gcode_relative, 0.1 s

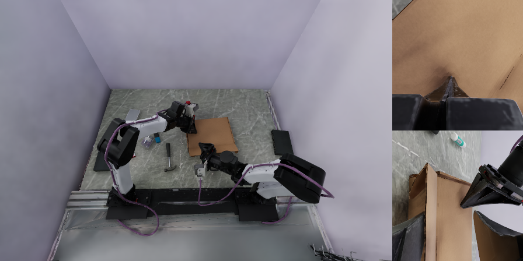R 216 -39 101, 51 81 -28, 40 7 91, 56. L 341 -16 79, 27 -71 -65, -61 -65 46, 0. Camera -124 5 855, 52 -3 -86, -2 -100 2

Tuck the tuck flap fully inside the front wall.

T1 G91 G1 X1.0 Y3.7 Z0.4 A0.5 B0.2 C0.5 S56.1
